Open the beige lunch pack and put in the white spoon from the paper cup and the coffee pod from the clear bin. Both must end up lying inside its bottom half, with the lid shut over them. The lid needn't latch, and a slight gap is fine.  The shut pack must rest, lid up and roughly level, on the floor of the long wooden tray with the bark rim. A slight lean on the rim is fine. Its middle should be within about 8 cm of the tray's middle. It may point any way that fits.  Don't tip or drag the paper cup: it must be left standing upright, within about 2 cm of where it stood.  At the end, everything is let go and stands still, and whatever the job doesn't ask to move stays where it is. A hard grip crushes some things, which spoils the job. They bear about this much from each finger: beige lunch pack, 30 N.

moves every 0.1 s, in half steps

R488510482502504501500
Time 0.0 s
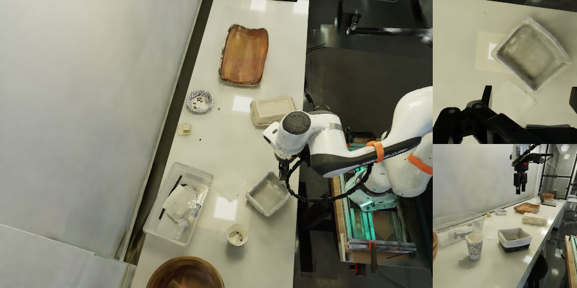C563 R561745348509599508492509401088e671650343

R475522466502510501500
R452540436506518500488
R433554413508524501488
R418562397509528499482
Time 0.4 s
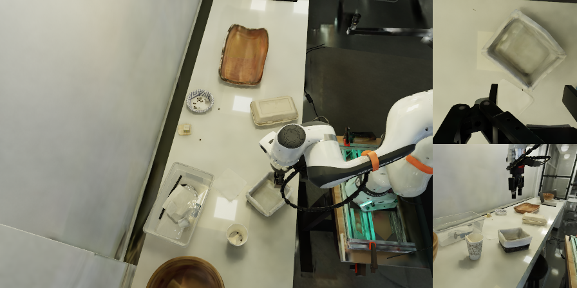C563 R556751339509599510485511402076e665650342

R409566393509530499492
R402568395511530500485
R398568398511530500493
R398568398512532498487
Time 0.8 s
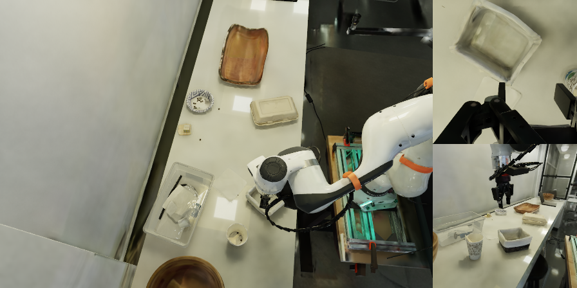C563 R545761323510599512471515405060e647652341

R399568396512532498493
R397568395513532501484
R398568393513532501490
R400566394513532499484
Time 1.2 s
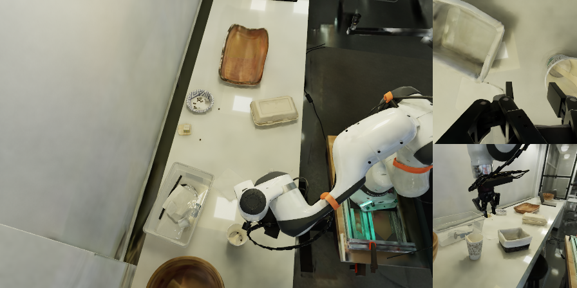C563 R533771307511598515458519411045e628659338

R402566395513532499492
R405564398514532497486
R404564400514532497493
R415554417512528498490
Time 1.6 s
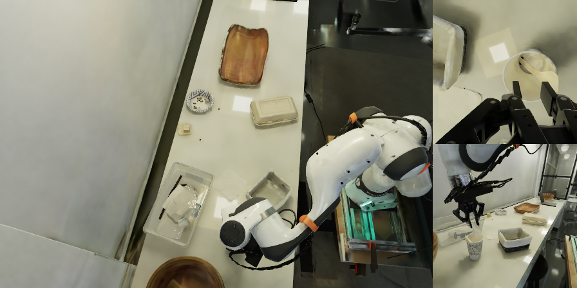C563 R522781290514597517446522419029e612671331

R425546434512524498500
R446526464509516499500
R463510485509512499500
R477496499507508498500
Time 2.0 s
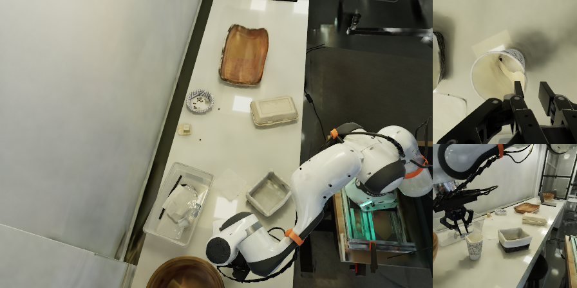C563 R515787283516597518440524423026e604681326

R484490507506506500500
R490488509506504500500
R494490509506502500500
R498494506506502500500
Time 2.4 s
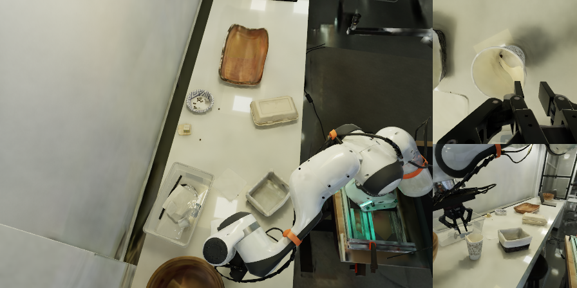C563 R514786284516597519439525425026e603682326

hold
hold
hold
hold
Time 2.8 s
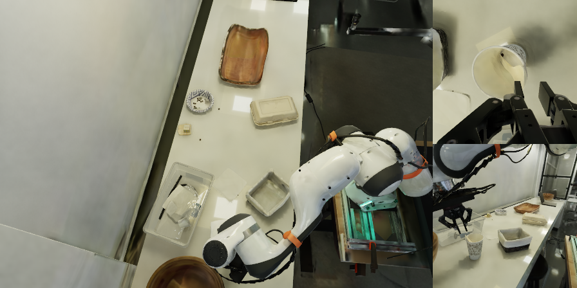C563 R514786284516596521439526425026e603682325

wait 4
R508514507
R513530516
R516542519
R517550517
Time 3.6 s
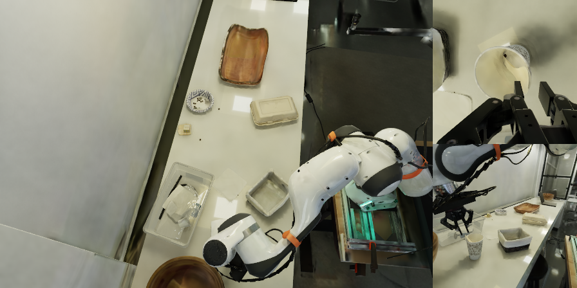C563 R515789286517596522439528426026e602683325

R514550514
R512548513
R507534509
R506522507
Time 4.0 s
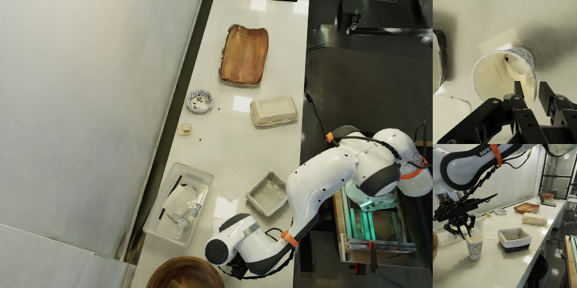C563 R516795287518596522439528426026e602683326

R503510503
R502506501
R502504501497500503474
R502504501497500503474
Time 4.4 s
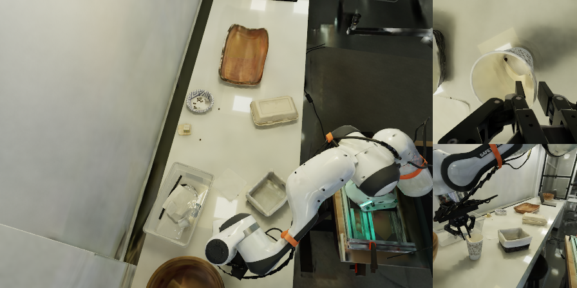C563 R516795287517596521439528425018e602683326

R503504503497500503477
R506500502497500501487
R507500503497500501491
R508500501498500499492
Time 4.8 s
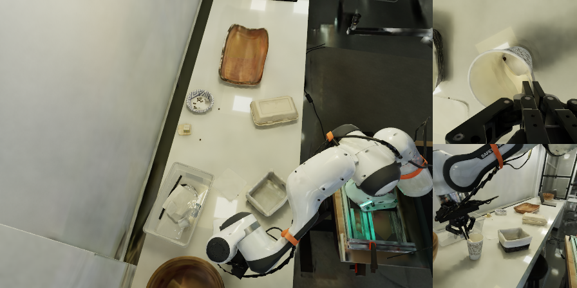C563 R516796287516597521439526425007e602683326

R506500500500500500493
R506500500501500498493
R505500498
hold
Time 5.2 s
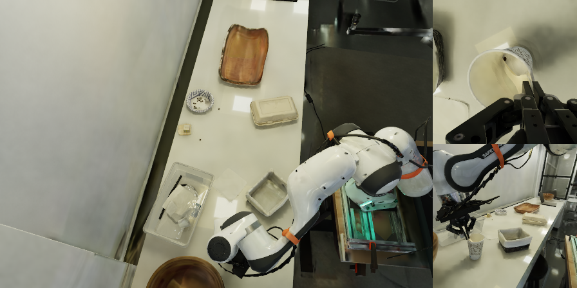C563 R517796287516597520439526425007e602682327

hold
hold
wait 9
R494476498497500501493
R493454495497500503493
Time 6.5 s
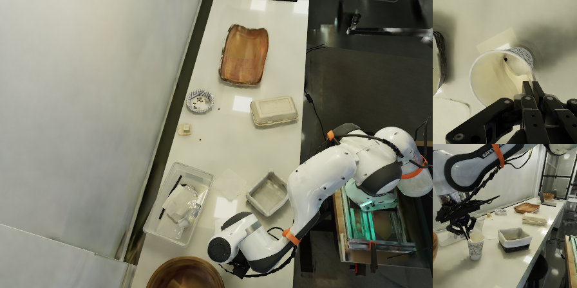C563 R517795287517596521439527425007e603682327

R491424494493500506493
R490402492491500507493
R494374493486500509493
R498356493483498510493
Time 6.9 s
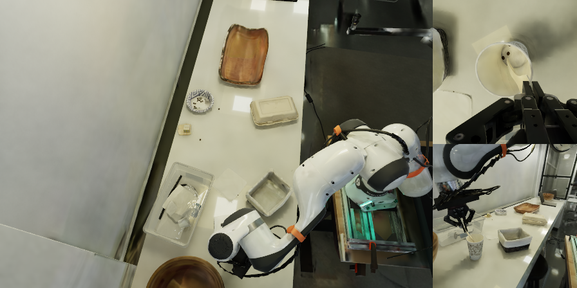C563 R515786286514597519437523425006e605678328

R507344505480496512494
R518340516480492512494
R546384559489484506494
R571430599498478499494
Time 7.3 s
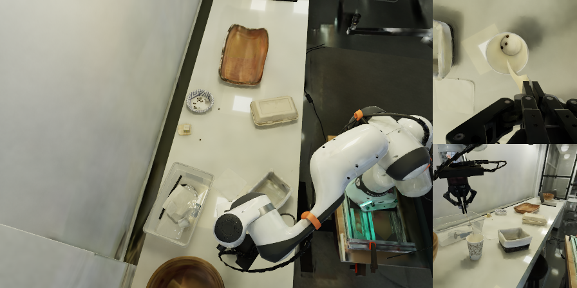C563 R515763289507599512438514423006e615668332

R589476628505474493494
R598500640508472490494
R597508641510470491494
R592506642511470494494
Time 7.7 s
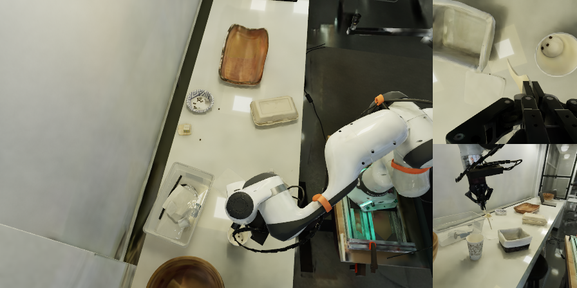C563 R528763309513597518448522418006e626660338

R587502644512468496494
R585500645512468498494
R583500644512466498494
R583500644511466500494
